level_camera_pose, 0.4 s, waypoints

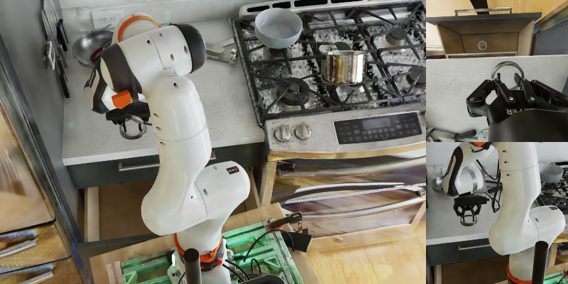R -261 1320 1108, 2 100 -2, -99 2 -10, 45. Camera 1381, 0 78 62, 100 0 0
R435830527502600498401502490045

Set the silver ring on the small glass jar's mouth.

R449827516500600500400500490075
